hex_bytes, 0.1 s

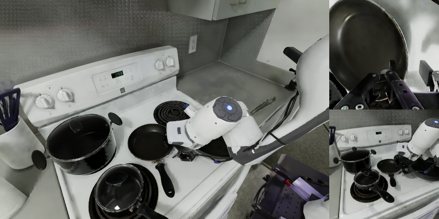R 25 539 380, -36 89 29, 69 46 -55, 41. Camera 589, 0 64 76, 100 0 0

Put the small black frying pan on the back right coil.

7FF803824800800800874
